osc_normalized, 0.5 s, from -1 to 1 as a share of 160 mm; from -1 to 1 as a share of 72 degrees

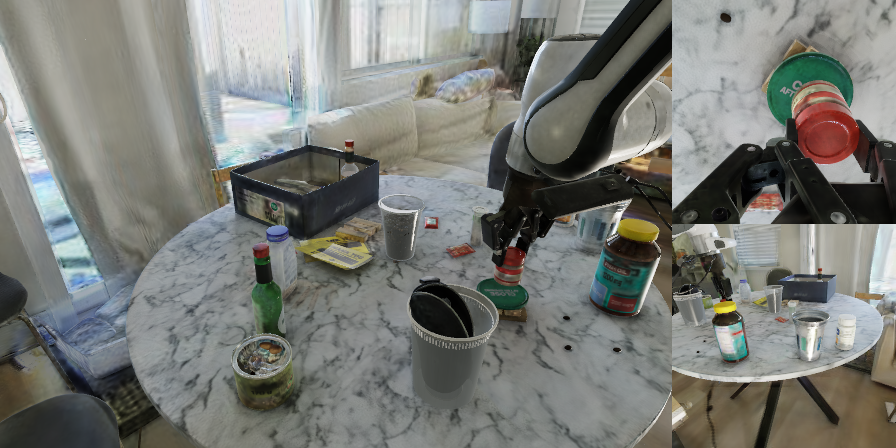R 446 -101 114, 13 -5 -99, 28 96 -1, 44. Camera 122 503 499, 72 -53 -45, -61 -79 -3

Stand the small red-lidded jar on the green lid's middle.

[0.003, 0.001, 0.005, -0.006, 0.001, -0.001, 0.93]
